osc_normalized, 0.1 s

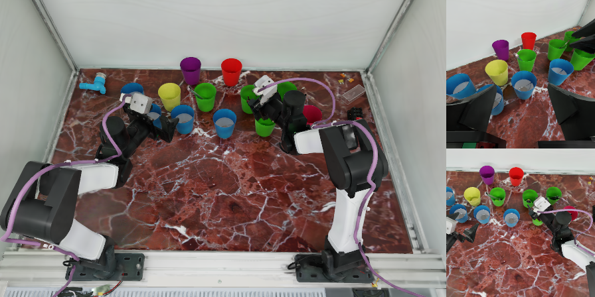R 502 -108 133, 80 59 -12, -59 73 -33, 45. L 402 170 174, 87 -49 -3, -49 -87 1, 90. Camera -170 -6 923, 52 0 -86, 1 -100 1

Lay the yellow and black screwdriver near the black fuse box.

[0.025, 0.018, -0.008, 0.000, 0.000, 0.000, 0.02, 0.000, 0.000, 0.000, 0.000, 0.000, 0.000, -1.00]
